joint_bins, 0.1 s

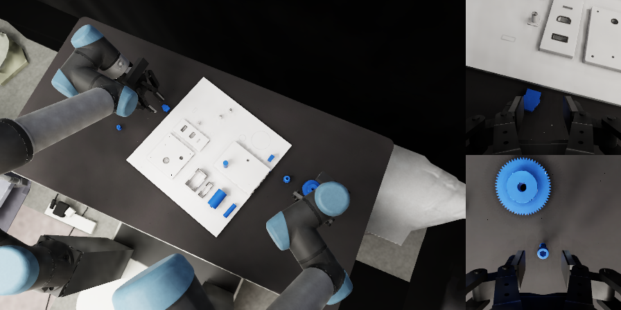R joints -215 -79 126 -137 -90 -18, 445 -401 58, 0 -1 -100, -29 -96 1, 36. L joints -186 -57 103 -132 -128 87, 584 171 51, -12 -61 -78, -99 7 10, 39. Camera 269 -231 1130, 22 9 -97, 39 -92 0

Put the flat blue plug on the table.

128 128 128 128 128 128 109 128 130 125 133 126 134 118
